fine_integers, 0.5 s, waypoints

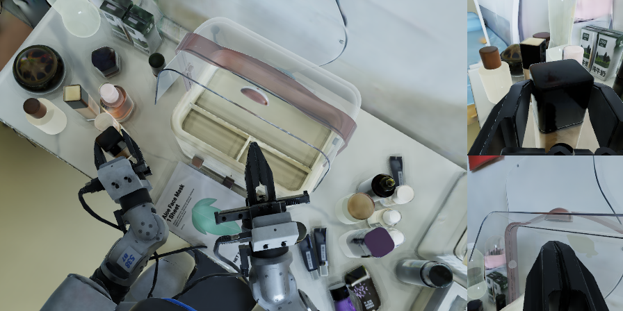R 278 60 319, 70 63 33, 67 -74 -1, 0. L 204 289 121, 53 84 -9, 85 -53 -1, 42. Camera 164 17 863, 17 11 -98, 54 -84 0
27795,6033,31936,-14348,-5496,-20217,0,20387,28856,12145,-17000,-9222,-15358,4216

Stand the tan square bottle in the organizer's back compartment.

26244,-5434,23871,-17871,-3884,-21367,0,22182,27009,14025,-17599,-7773,-17174,2802
